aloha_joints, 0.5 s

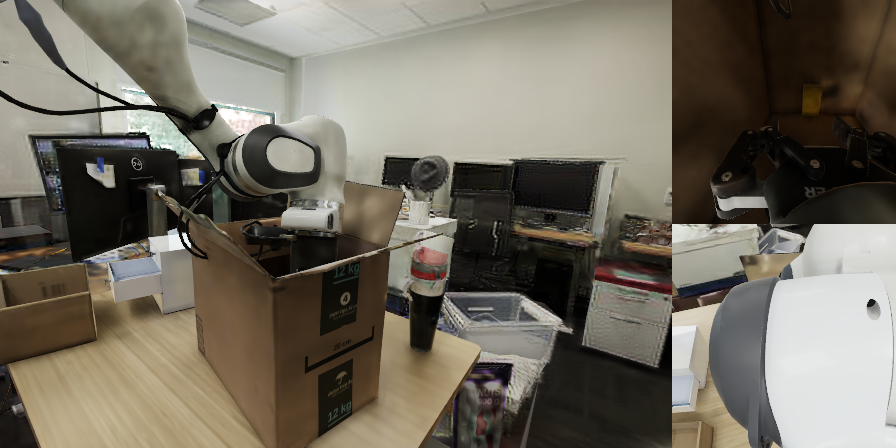R joints -19 23 -10 -114 -10 128 89, 485 -304 121, -22 -13 -97, 93 -34 -17, 75. Camera 129 -593 406, 81 56 -21, 57 -82 4
[-0.326, 0.393, -0.167, -1.990, -0.174, 2.241, 1.545, 0.85]

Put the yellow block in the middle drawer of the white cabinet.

[-0.319, 0.416, -0.176, -1.976, -0.211, 2.263, 1.584, 0.85]
